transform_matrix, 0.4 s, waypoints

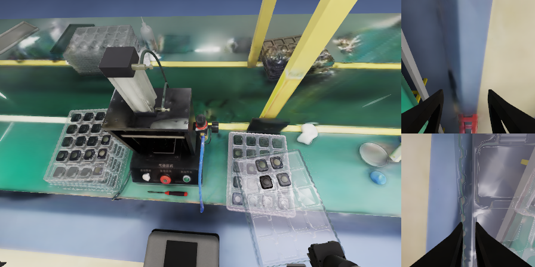R 244 -467 102, 2 1 -100, 98 20 2, 12. L 163 378 165, 1 25 -97, -100 0 -1, 47. Camera 350 -176 671, 43 7 -90, 6 -100 -5
right matrix: -0.199 0.980 0.021 0.244 0.980 0.199 0.010 -0.467 0.006 0.023 -1.000 0.102; gripper: 0.012
left matrix: 0.003 -1.000 0.008 0.163 -0.967 -0.001 0.254 0.378 -0.254 -0.008 -0.967 0.165; gripper: 0.047

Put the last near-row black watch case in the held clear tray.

right matrix: 0.043 0.999 0.022 0.320 0.999 -0.044 0.016 -0.405 0.017 0.022 -1.000 0.066; gripper: 0.000
left matrix: 0.003 -1.000 0.007 0.163 -0.967 -0.001 0.253 0.378 -0.253 -0.008 -0.967 0.165; gripper: 0.046
